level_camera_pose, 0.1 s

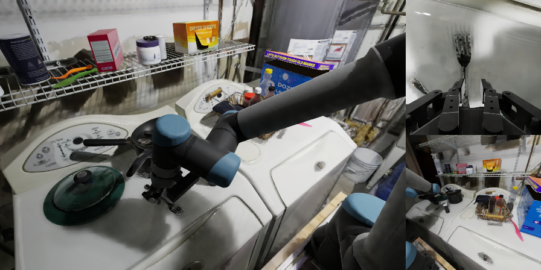R -113 516 392, -19 97 15, -63 0 -77, 26. Camera 561, 1 59 81, 100 -2 0
R472629348481597515437500423026

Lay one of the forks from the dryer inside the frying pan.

R473629352479596518437500423026
